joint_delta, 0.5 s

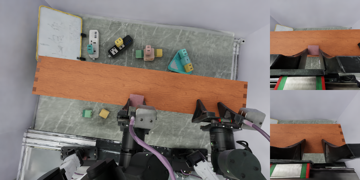R joints 30 61 83 -45 32 13, 292 -237 387, 94 -9 -34, -9 -100 0, 66. L joints -64 100 125 -61 -52 -28, 289 0 404, 92 -9 -38, -11 -99 -4, 44. Camera 298 8 853, 7 -1 -100, 2 -100 1

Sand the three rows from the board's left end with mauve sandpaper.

R501509491443494499501 L500494496507497501485
